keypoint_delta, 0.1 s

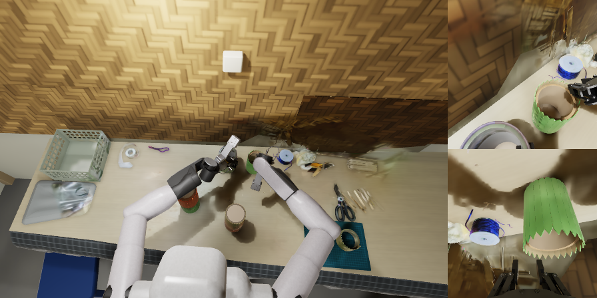R 225 1100 551, 21 82 53, -93 -1 37, 25. L 71 1102 546, 47 71 53, 75 0 -66, 10. Camera 1259, 1 88 48, 100 -2 0

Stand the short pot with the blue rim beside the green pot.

R500500500504500498496500502 L510504501493500505508500493
